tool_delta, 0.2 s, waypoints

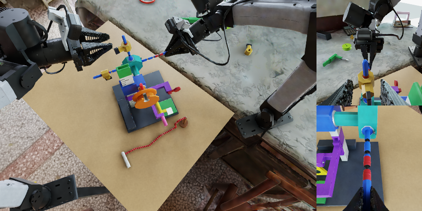R 20 546 405, -81 49 -31, -35 2 94, 8. L -145 412 342, 92 17 36, 36 1 -93, 31. Camera 709, -2 93 37, 100 2 0

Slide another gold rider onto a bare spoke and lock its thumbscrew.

R500500500500500500497 L498499500500500500499
